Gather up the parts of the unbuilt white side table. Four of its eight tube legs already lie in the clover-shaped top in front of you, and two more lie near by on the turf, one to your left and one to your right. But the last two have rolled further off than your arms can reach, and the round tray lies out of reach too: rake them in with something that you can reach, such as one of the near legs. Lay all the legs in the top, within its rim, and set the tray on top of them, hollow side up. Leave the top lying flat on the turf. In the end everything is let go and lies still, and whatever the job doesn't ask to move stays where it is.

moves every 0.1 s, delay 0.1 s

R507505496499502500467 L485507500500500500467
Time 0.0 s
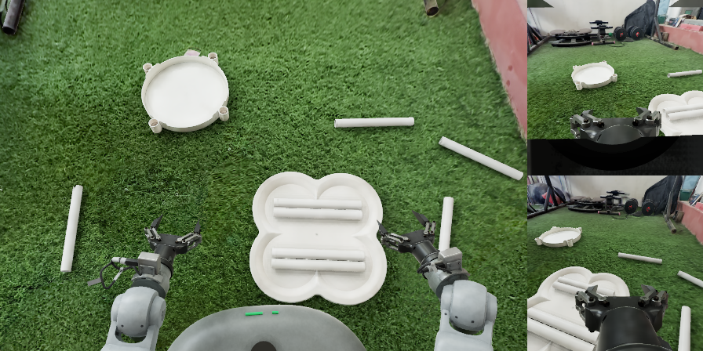C567 R587746325478557579596499527097e574697178 L447745324510556582599501487097e428692173

R514511492499504500467 L470513500499499500467
R523520486498507501476 L449523499498498502476e468492504
R528525482496509501493e508492488 L441527499498499502493e463491506
R533528480496510501500e511490487 L432531497497498503500
R533529479496509500500 L434530498497498501500
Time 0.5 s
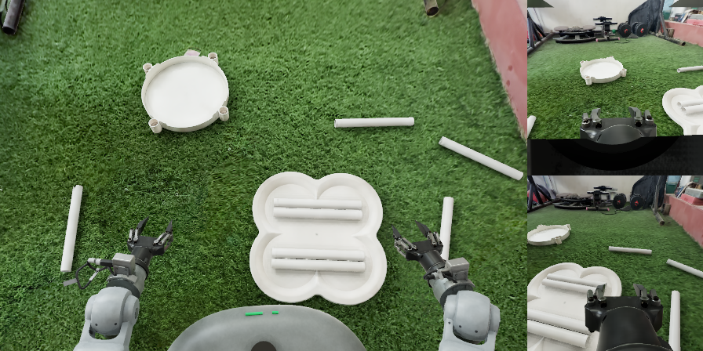C567 R598755318487560579599501515064e574695175 L424755324508558581599502488064e418690175

R534529479496510501500 L434529499498498501500
R535528478497511501500e502495492 L432528498499497501500
R535529477498512500500e505494491 L433529494499496501500
R534530476497511500500 L432528494499496501500
R531529477498510500500 L432527493500495500500
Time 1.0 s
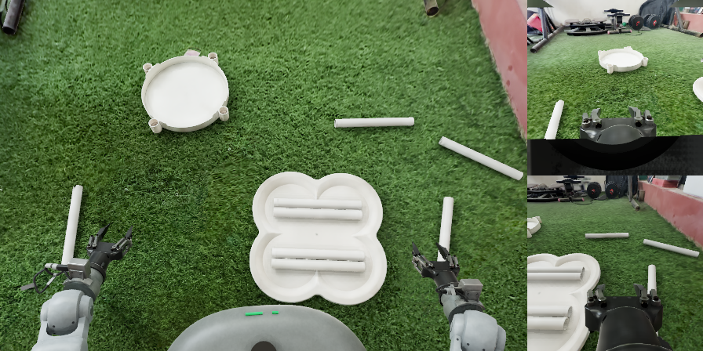C567 R615769307502564577600502497064e575693172 L393768323505559581600503491064e408689181

R533528476499511500500 L431526492501494499500
R530527476499511500500e502497496 L432526488501494499500
R529525478499511500500e507496496 L431525487501494499500
R523522481499508500500 L438523488501494499500
R519518485499506500500 L444521489501494499500
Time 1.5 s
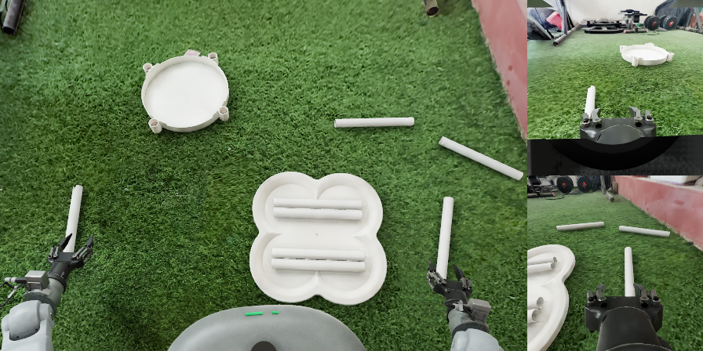C567 R630781297516564575598501479064e575693170 L361780320500556583600501500064e402689191

R515512489500505500500 L460516491501495499500
R511508493500504500500e509496498 L469511493501496500500
R505505496e510495497 L485505497
R501502498 L493501498
hold
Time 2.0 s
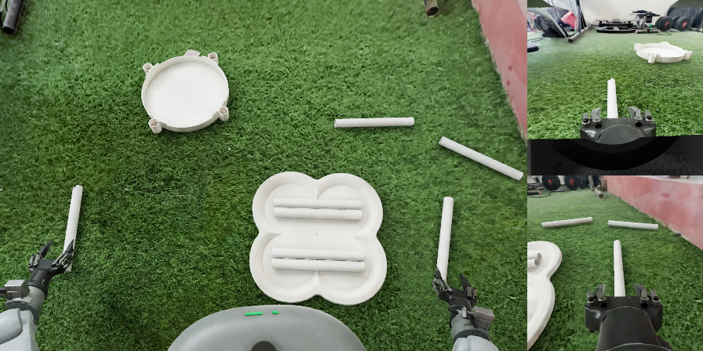C567 R635785294520565574596501473064e577693171 L349785317496555583600500505064e400690200

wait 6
R501514504 L499513506499500500500
R502527508 L498526511497500500500
R501533506 L501533509497501499500
R500532502e510506517 L501534503
R499525499e510502511 L499530497
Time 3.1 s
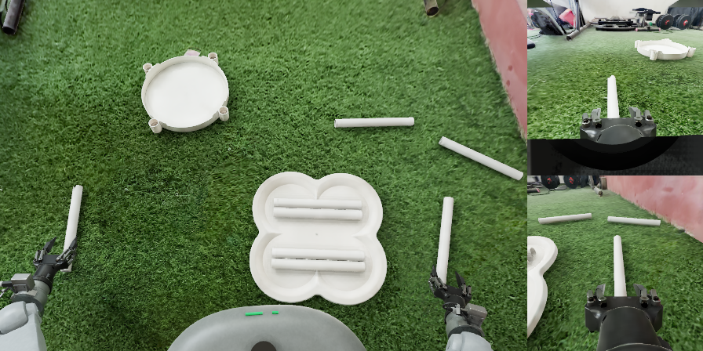C567 R635795296520564574596501473064e579695176 L348793322497555583600500504064e400691211

R499518499 L501523496
R500509501 L502513496
R500503501 L503507498
L503504499
L504502501
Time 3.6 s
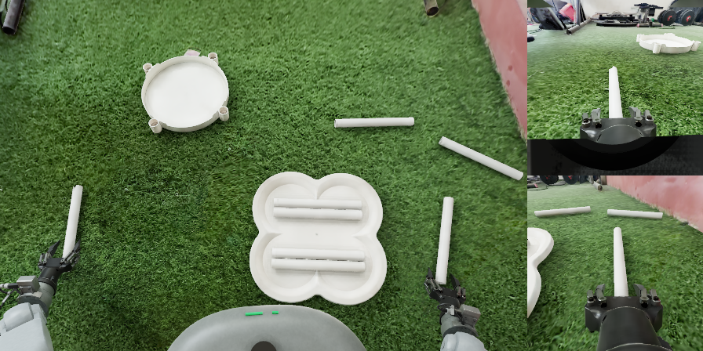C567 R635800295520565573596501473064e581696179 L347799321496556583600500505064e401691219

L504502500
L503502500
L502503498
L501502499
hold
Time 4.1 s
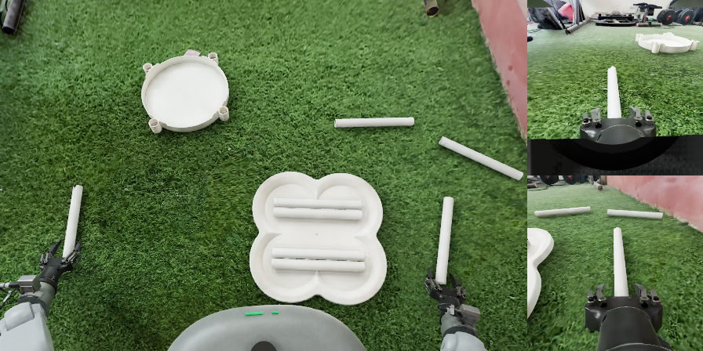C567 R635800295520565573596501473064e581696179 L348799321497557582600500504064e401692219

hold
hold
hold
R500500500500500500460 L500499501500500500460
R500500500500500500460 L500499501500500500460
R500500500500500500460 L500500500500500500460
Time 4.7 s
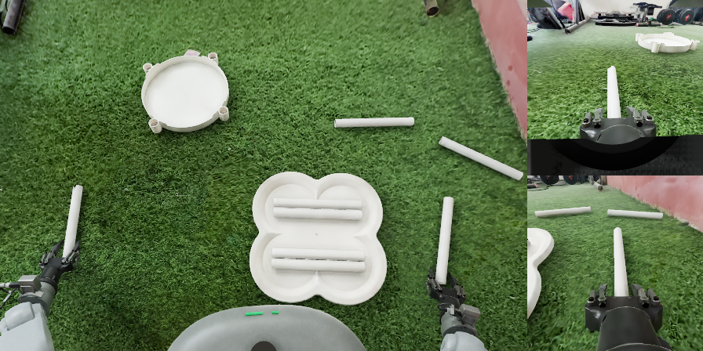C567 R635800296520565573596501473034e581696179 L348799321497557582600500504034e401692219

R500500500500500500466 L500501499499499500466
R500500500500500500472e507497499 L500501499499499500472
R500500500500500500473e509496498 L500500499500500500472
R500486499500499499473 L500485498500500500472
R500472499 L499470499
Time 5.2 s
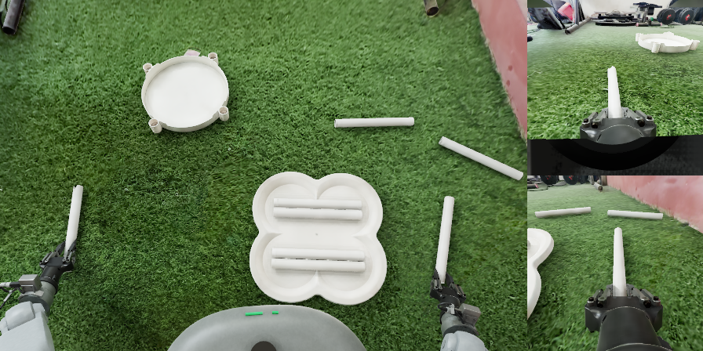C567 R635799295519565573597500474028e584694178 L348798320497558581600499505028e400691216

R505454508500498496490 L503451511501504505490
R509443516499495492490 L506440525502508508490
R517445532498489483490 L516447542501517515490
R523453543496484476490 L521459552500523522490
R523460549494482474490 L528467559499525523490
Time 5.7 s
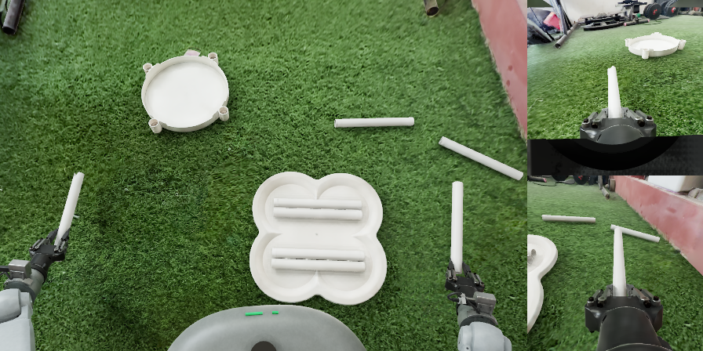C567 R642776305524564573597477488028e592688175 L353778331501559580597520484028e394686206

R523462549494481473490 L529470559498525523490
R523464549494481473490 L528470558498525524490
R524465547493481473490 L528471557499525525490
R524466546493481473490 L531473555499524525490
R525467545492481473490 L533474554499523525490
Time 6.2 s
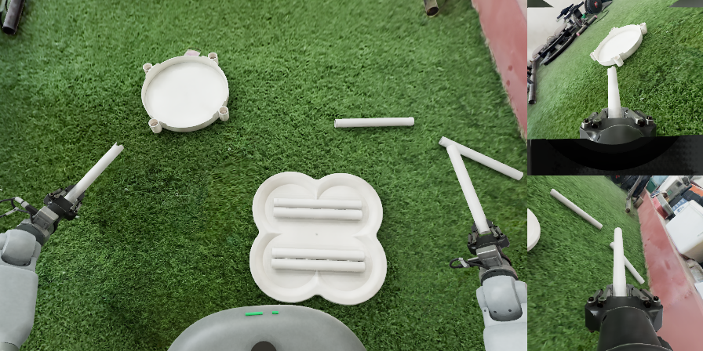C567 R655757329530560574572435523028e614680190 L367766359509566575562555444028e388680223

R525471543491483472490 L534474552500523526490
R525472541490484472490 L536474550500523527490
R523476538489484473490 L538476548500522527490
R525477536488485472490 L541476548501521527490
R524481534486487471490 L544479545501520527490
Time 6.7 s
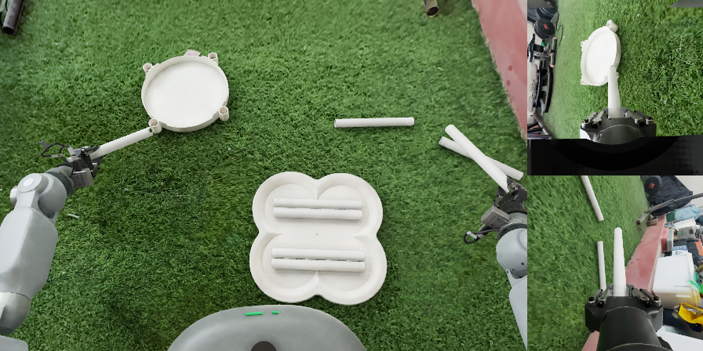C567 R668741351538556574521417552028e628668211 L384755383503570571502571430028e389675243

R523484532486488472490 L545479544501520528490
R521488529485489473490 L546479542502519528490
R522491526484491472490 L546480541503519528490
R520493525484492472490 L547483538503519529490
R517497524484493473490 L547483538503518529490
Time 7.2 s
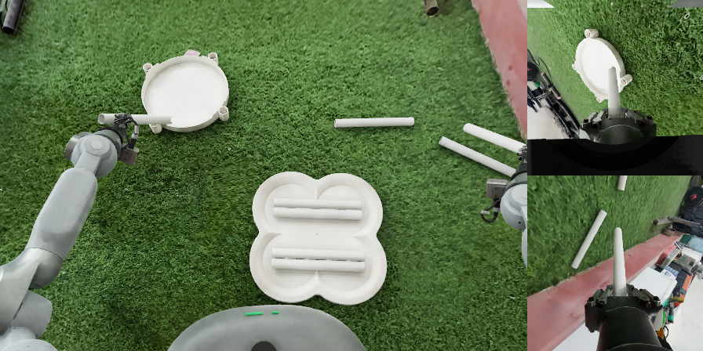C567 R680730368554550567469437572028e630663231 L405745404491566574443558441028e397671261

R513501520485494477490 L543485533503516525490
R511502517487494481490 L537487529502514521490
R508503511491496486490 L525491520502510516490
R506504507493498491490 L519493514502507511490
R502506502496499496490 L509497506501503505490
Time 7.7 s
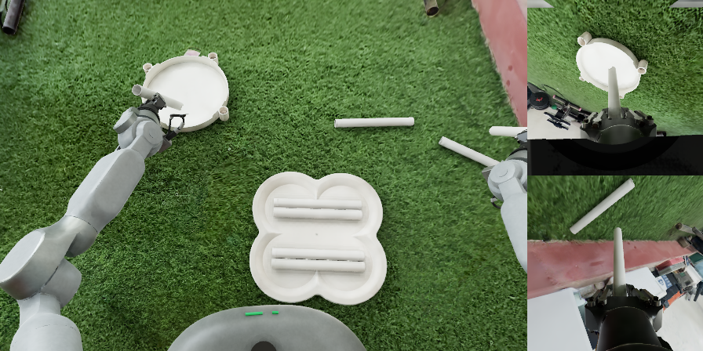C567 R686727377564544563447466578028e626663244 L421740417485559579415534459028e407668273

R500505500 L505497503
R500505498 L503497502
R499505498 L503498501
R499504498 L504498501
R499504498 L504498501
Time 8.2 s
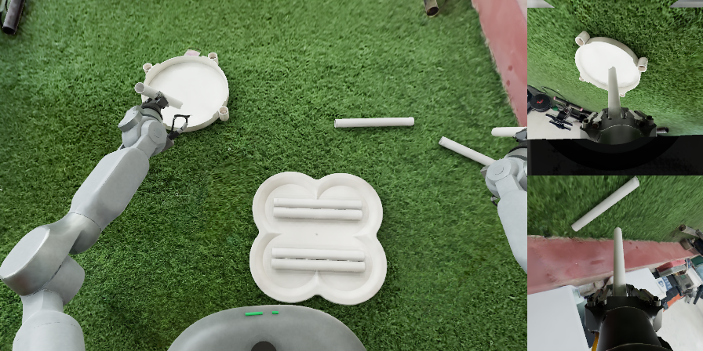C567 R686727377565543563447467578028e626663246 L421740417485559579415533459028e408668274

R500503499 L503499501
R501502499 L502499501
R501501498
hold
hold
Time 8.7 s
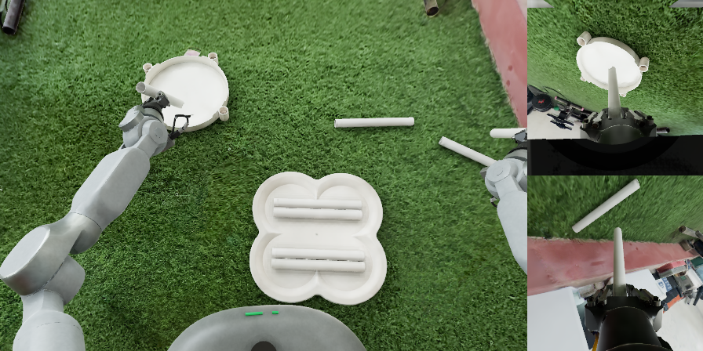C567 R686728377564544563447467578028e625663246 L422740417485559579415533460028e409668274

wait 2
R500515498 L500510497
R499529495 L501520495
R497539494 L501532491
R497537497 L500536490
R493525491498500501490 L498531492
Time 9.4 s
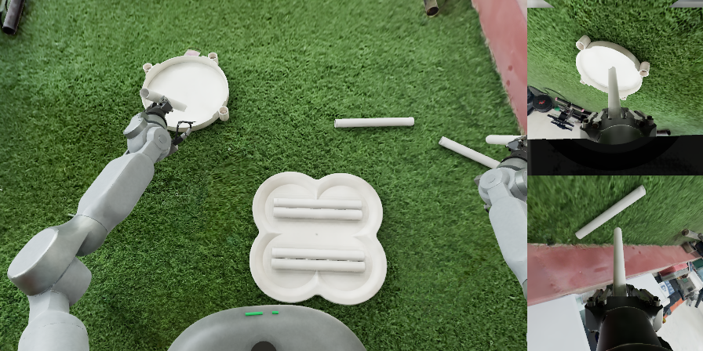C567 R686740376565543563446467578028e624666245 L424748416486558580415534460028e411671274

R488516484497501501490 L497527494
R480502475496501501490 L498519490498500501490
R475495467495501501490 L500515484497500501490
R471490465495500501490 L503508474496501501490
R471489466495499502490 L507503466496501502490
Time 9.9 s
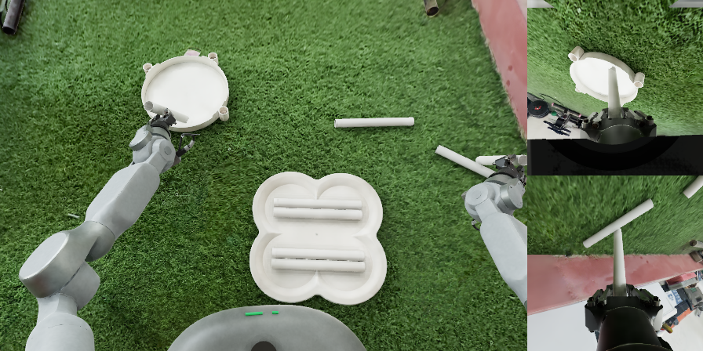C567 R676744360566550556450473582028e627664237 L423756410485561578414532459028e411673271

R471490466495499502490 L511501462496501501490
R472489465495500502490 L516502460495502501490
R471491464495500502490 L514502460494502501490
R471491464495500502490 L512501460494502501490
R472492464495501502490 L511500459494502501490
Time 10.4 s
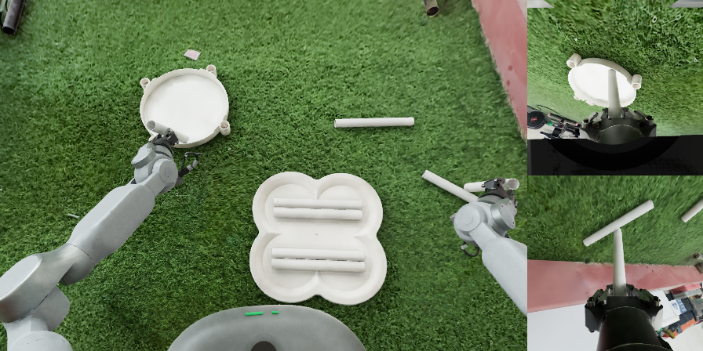C567 R662741341564558550452480585028e635655226 L427755391484566573413526458028e399674261

R472492464495500502490e508486483 L510501459494502501490
R472493463495500502490e507486484 L510501459494501501490
R472492464495500502490 L510501458494501501490
R472492465495500502490 L510500458494502501490
R472494463495501502490 L509500459494502502490
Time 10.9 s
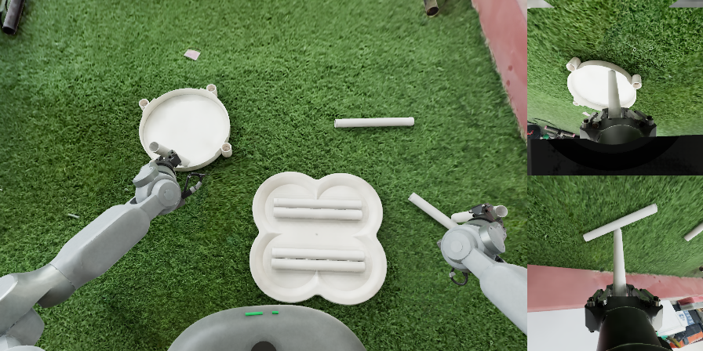C567 R649738321563565542454487588028e639647219 L431754371483573567412519457028e391672253

R472495463494501502490 L509501459494502502490
R473497463494500502490 L510502458494502501490
R478496470496500502490e503491491 L509502458493501501490
R482497475496500502490e502494491 L509501459493501502490
R491483492 L508501465495501501490
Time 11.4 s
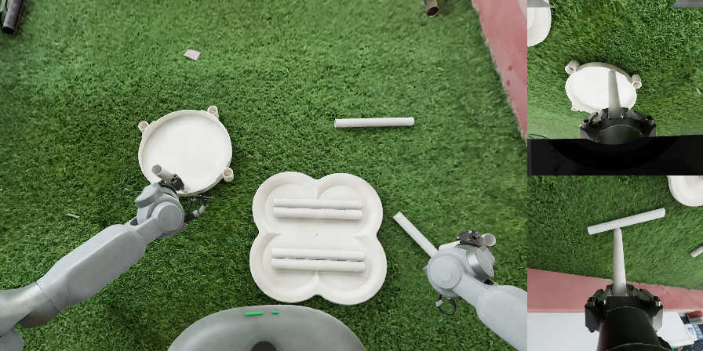C567 R637737303561571534456494590028e641639216 L434754352481578559411512456028e386670246

R498471502 L506502470496501501490
R503462516502498499490 L504502474496501501490
R502459527503496498490 L504502477496501501490
R498473543507493497490 L502502480497501501490
R493490554510491497490 L503503482497501501490
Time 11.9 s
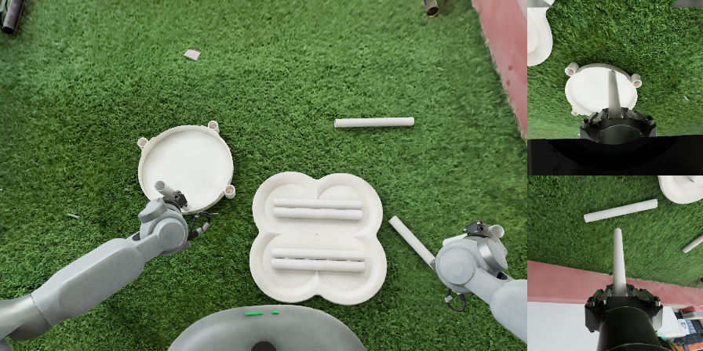C567 R637722313561568541451492587028e641637216 L437754341481581555410509457028e384669243

R487506559511489498490 L501503488
R485511563511488497490e483554506 L500502494
R485513563509489497490e480554510 L498502496
R484511564509490498490 L498502496
R484508565508489497490 L499502498
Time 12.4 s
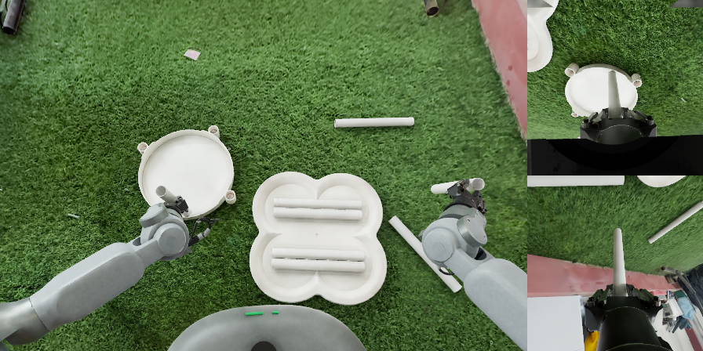C567 R630723346553554565432481571028e635656222 L437754338481582554410507458028e383669242

R483511562507489497490
R483509562506490497490
R482509562504490497490
R481507564503490498490
R481506563502490498490
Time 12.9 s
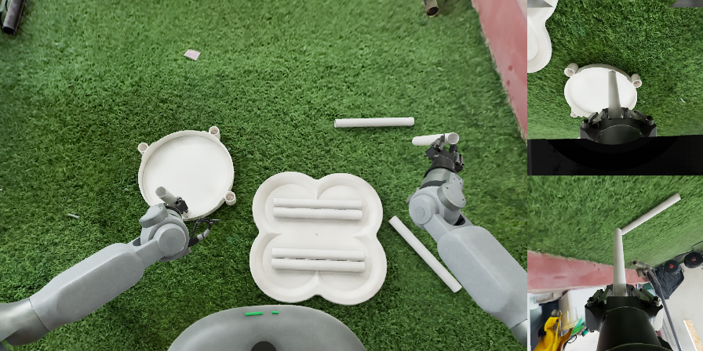C567 R621726378541544580418479553028e624670236 L437754338481582554410507458028e383669242

R480505563501490497490
R479505563501491497490
R481505556501492497490e468509540
R483506549500493498490
R488506535500495499490
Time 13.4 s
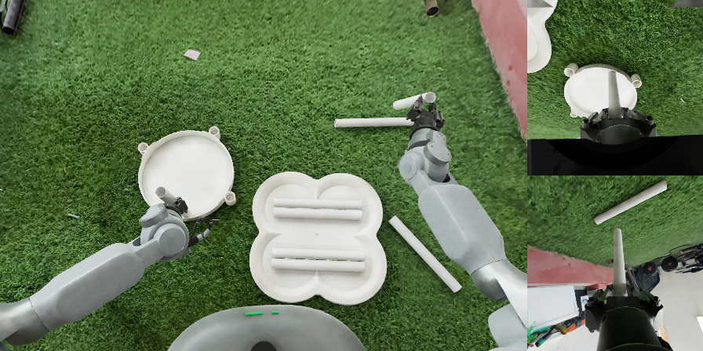C567 R612727408529540587409482538028e612674254 L437754338481582554410507458028e383669242

R492502526500497499490
R496504512
R497501504
R498501500
R498501501
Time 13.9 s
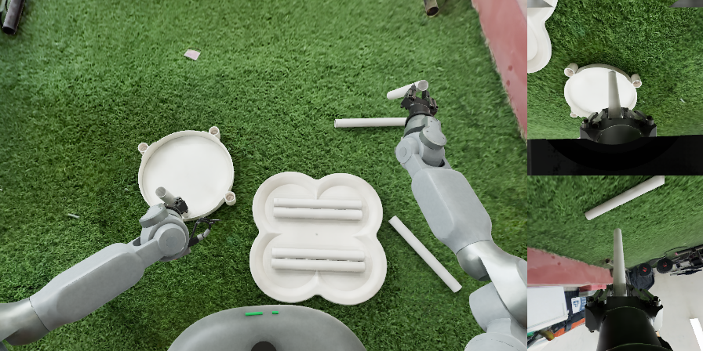C567 R611728415527539588408483536028e606674261 L437754338481582554410507458028e383669242

R498500501
R497500501
R497500501
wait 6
R501510497 L500484502
R501520495 L499467505
R501529492 L508454509500498495490
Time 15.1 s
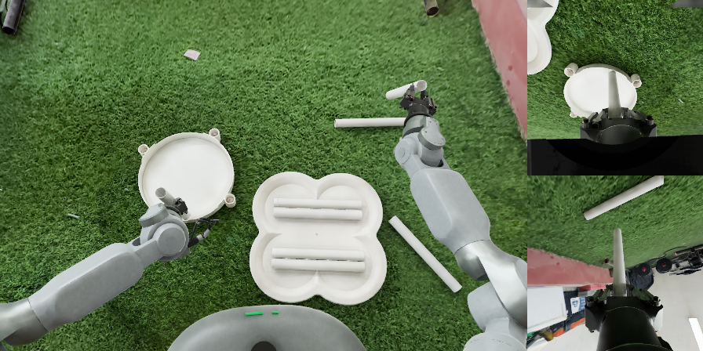C567 R610730414527539588408483535028e605675262 L437750337481583552410506457028e382668242

R500531492 L518452507499497490490
R500526494 L537465498496495480490
R500523495 L549479491493493472490
R501514488498501500490 L557490487491491469490
R501507481496501500490 L560496486490490468490e505509497
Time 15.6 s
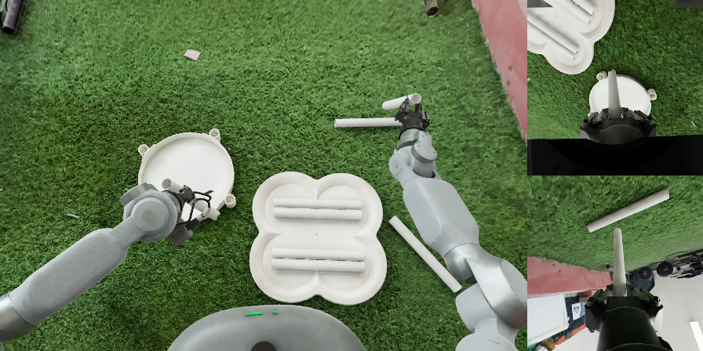C567 R610742411527540587408483536028e604678260 L457736333510591540423533445028e383668243

R502498473495501500490 L563505486487489469490e511515498
R504492468495502500490 L559512488485488472490
R503491465494502500490 L559522490483488474490
R501490465494502500490 L555529491482488476490
R501490465494502501490 L553536493481488478490
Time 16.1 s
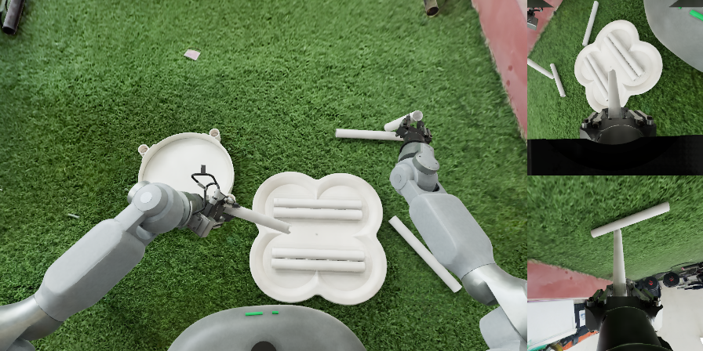C567 R610741395530550581410488541028e612677250 L491744325551583520458545421028e393679242

R500492465494502501490 L550541494480489481490
R500491465494502500490 L549543495479490482490
R498492465494501500490 L548543496479490482490
R497493466494502501490 L548545496479490482490
R498493465494504501490 L547546495478489482490
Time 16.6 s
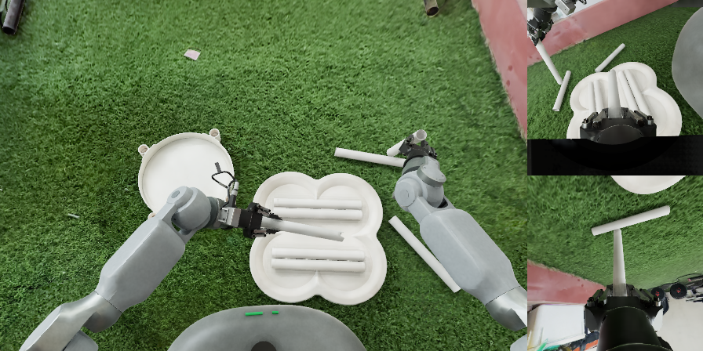C567 R609739376532560573411492546028e620674241 L520763320577564502485522404028e415693244

R496493466494508501490 L534552497483491487490
R495494466494511501490 L520557498488494492490
R491496473495510502490 L505550502494496497490
R488497478496509502490 L497542504498498501490
R489498484497507502490 L494532504
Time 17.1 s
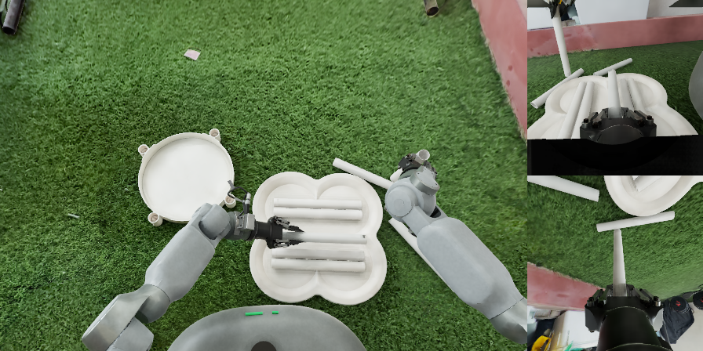C567 R607737361543567560421497561028e621674237 L532786318585552499495506400028e435698249

R489499488498504502490 L496524502
R494500493 L497513502
R497500497 L497506502e499497506
L499500503e497497505
L498500502
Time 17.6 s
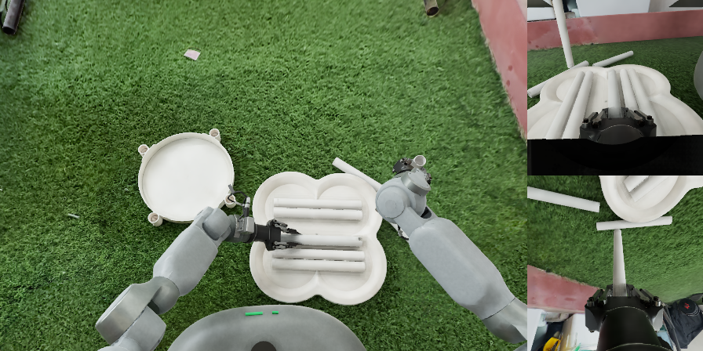C567 R604736358544569557423497564028e619675238 L531792318585553499495505400028e439697253

L497500502
L499500502
L499500502
hold
hold
hold
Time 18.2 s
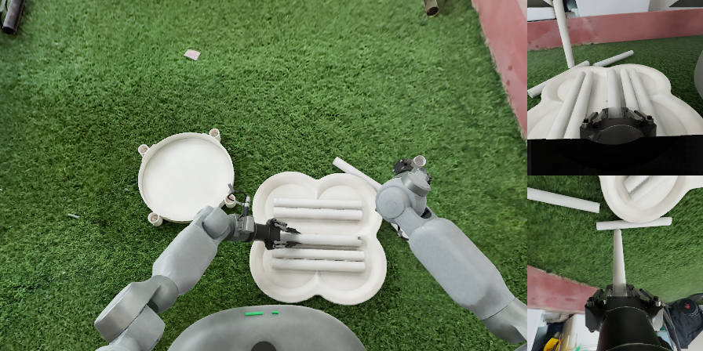C567 R604736358544569557423496564028e619675238 L531792319585553499495505400028e439696253

hold
hold
R503485503 L500500500500500500514
R505470506 L500500500500500500513
R505457510499501505490 L500500500500500500511
R503455508498502510490
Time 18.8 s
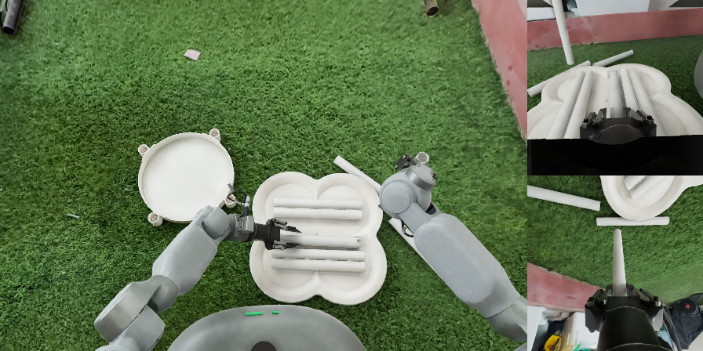C567 R604729358542573555424495564028e621673239 L531792319585553499495505400039e437696253

R500469503496503519490 L500487500
R494487496492504527490 L500473500
R494499491490507530490 L495463500e466498489
R493506489490508530490 L490460501500500500500e464495491
R489519484488510530490e507492496 L472474502500501504500
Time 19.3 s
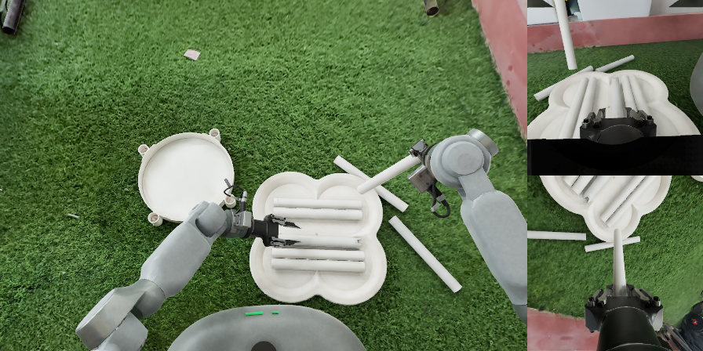C567 R597724355504592540437471572028e624670239 L526781320583555500497504400040e428695250

R485529481487511530490e506494495 L464482503500501505500
R483540477486513527490 L450491506499500507500
R479549473484514525490 L444493509499499508500
R472553473484513524490 L442495512499498510500
R471554474484513523490e489515497 L443495514499498511500
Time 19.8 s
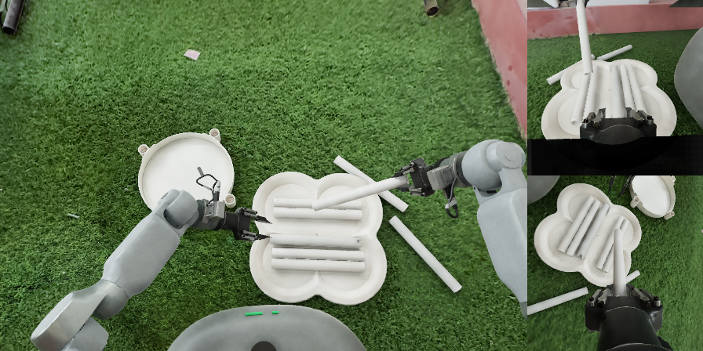C567 R585744342463591520472469591028e622673237 L501777323575567498497501400040e412690249

R470555473484514523490e488514498 L444498514499497513500
R473557470484513521490 L443500515499495515500
R475559473485511519490 L444502515499494517500
R476560478487510517490 L444504515498493518500
R485555487492506510490 L446507514498492519500
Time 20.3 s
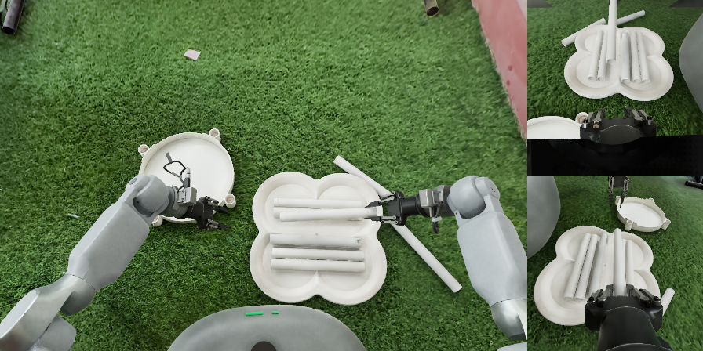C567 R571771330434575510501488599028e613682238 L470778331552585502507499400040e401683250

R493551494497503504490 L446509515498492521500
R498537501 L455508513498493518500
R499529500 L462506511498494515500
R500523502 L471506506498495511500
R500520502 L481504505498497508500
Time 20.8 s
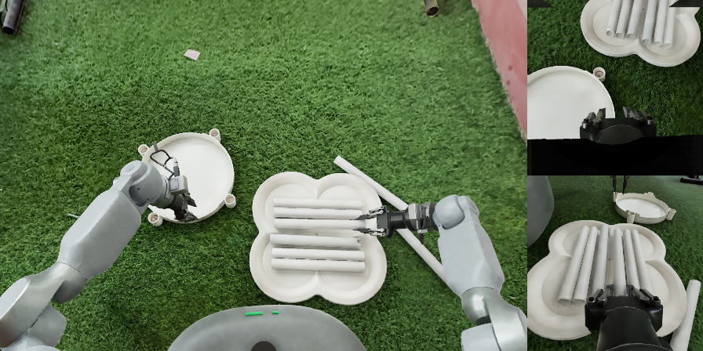C567 R569789329432572510504490599028e604687245 L447782338523597505521500402040e399679254

R500513499 L492503502499499504500
R500506498 Le504504499
R500502499
L503500498
hold
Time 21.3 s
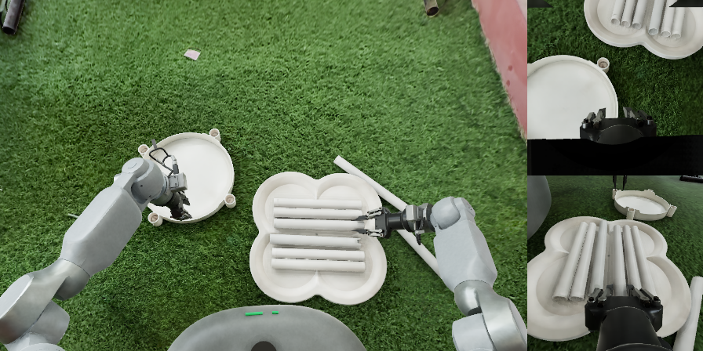C567 R569792329432572510504491599028e601687248 L445782338519598504521500402040e400679255

hold
hold
hold
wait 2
R500501499499500500514
R500500499499500500514
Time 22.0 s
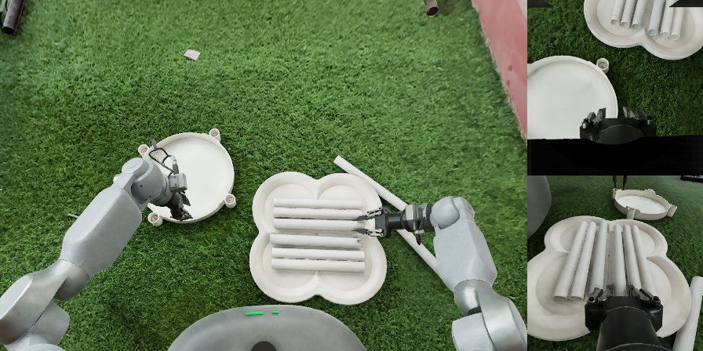C567 R569793329432573509504491600029e601687248 L445782338520598504522500402040e400679255

R500500500500500500511
hold
R501485501
R501470501
R512468509500504496500
